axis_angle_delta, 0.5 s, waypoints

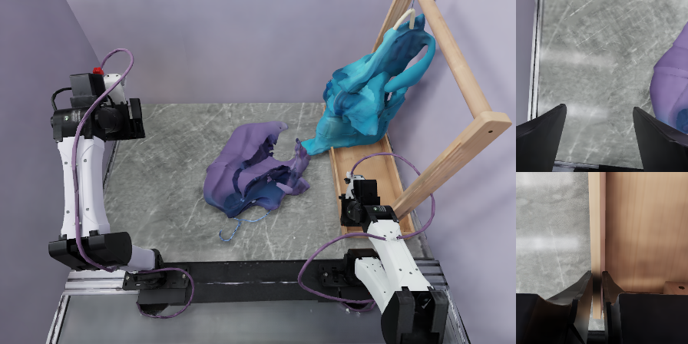R 175 -302 50, 48 2 -88, -1 -100 -2, 10. L 325 348 332, 68 6 -73, 10 -100 0, 71. Camera -186 3 956, 52 -2 -86, -2 -100 1

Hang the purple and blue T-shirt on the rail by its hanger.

right position: 1.3 -0.2 -0.1; rotation: -0.26 -0.95 0.15 3.4; gripper: 3.6
left position: 0.0 0.0 0.0; gripper: 7.2
